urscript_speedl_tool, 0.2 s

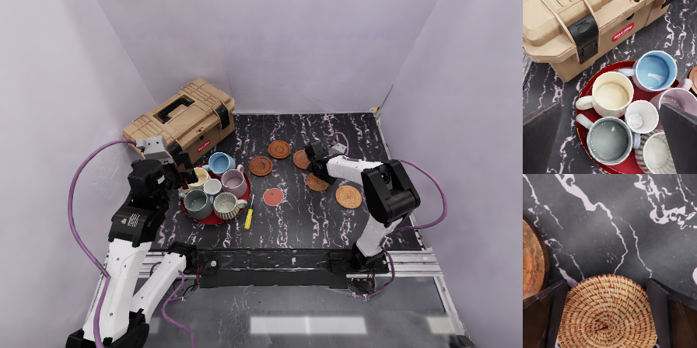R 252 833 496, 40 75 52, 79 0 -61, 75. L -282 565 360, -15 36 92, 98 -5 18, 92. Camera 852, -2 86 51, 100 3 0

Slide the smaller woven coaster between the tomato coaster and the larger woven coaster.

speedl(in_tool([-0.061, 0.003, -0.050, -0.01, -0.01, -0.01]), a=5) # right
rq_move(46) # right
speedl(in_tool([0.000, 0.000, 0.000, 0.00, 0.00, 0.00]), a=5) # left
rq_move(0) # left
